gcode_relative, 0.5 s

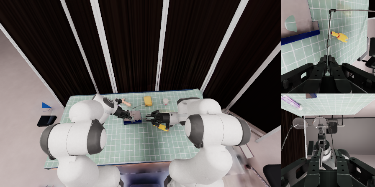R 400 -44 233, 8 99 -9, -100 8 0, 24. L 440 99 177, -5 -68 -73, -11 -72 68, 3. Camera -116 9 1125, 65 0 -76, -2 -100 -2

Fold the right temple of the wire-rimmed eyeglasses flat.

T1 G91 G1 X16.1 Y23.1 Z-22.5
T2 G91 G1 X12.3 Y9.6 Z-9.9 A2.3 B-20.0 C-22.0 S0.2
